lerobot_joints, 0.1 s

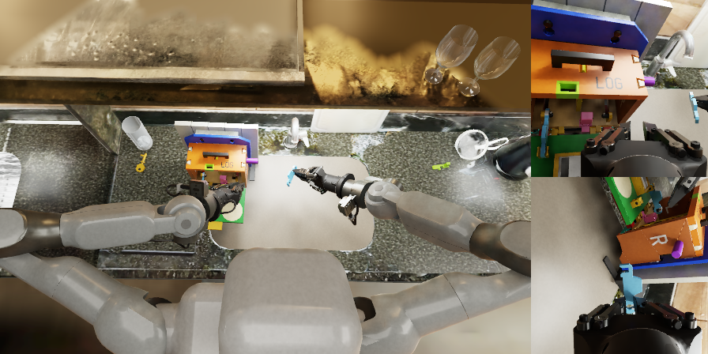R joints 76 29 -142 120 0 11 8, 447 -111 143, 44 71 -56, 41 39 82, 14. L joints -50 -31 89 -140 -141 1 -51, 388 60 191, 56 -37 -74, -19 -93 33, 19. Camera 50 -5 1217, 33 -1 -94, 1 -100 1
{"right_j1.pos": 75.8, "right_j2.pos": 29.2, "right_j3.pos": -142.5, "right_j4.pos": 120.3, "right_j5.pos": 0.5, "right_j6.pos": 10.7, "right_j7.pos": 7.6, "right_grip.pos": 15, "left_j1.pos": -50.5, "left_j2.pos": -31.1, "left_j3.pos": 88.7, "left_j4.pos": -139.8, "left_j5.pos": -141.1, "left_j6.pos": 0.8, "left_j7.pos": -51.1, "left_grip.pos": 22}

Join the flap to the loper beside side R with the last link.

{"right_j1.pos": 75.8, "right_j2.pos": 29.2, "right_j3.pos": -142.5, "right_j4.pos": 120.3, "right_j5.pos": 0.5, "right_j6.pos": 10.7, "right_j7.pos": 7.6, "right_grip.pos": 0, "left_j1.pos": -47.0, "left_j2.pos": -35.0, "left_j3.pos": 88.7, "left_j4.pos": -139.1, "left_j5.pos": -137.3, "left_j6.pos": -4.6, "left_j7.pos": -48.3, "left_grip.pos": 22}
